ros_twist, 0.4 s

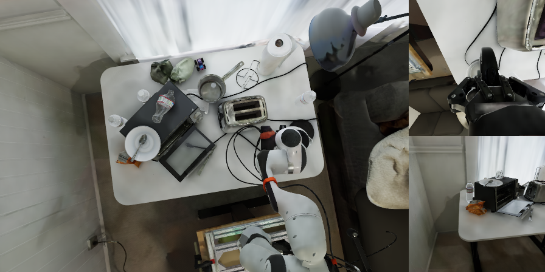R 490 -208 212, -4 -19 -98, 98 -20 0, 39. Camera 502 172 1474, 7 -2 -100, -20 -98 0

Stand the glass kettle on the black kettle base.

twist: {linear: {x: 0.045, y: -0.173, z: -0.012}, angular: {x: 0.02, y: -0.01, z: 0.00}}
gripper: {position: 0.001}
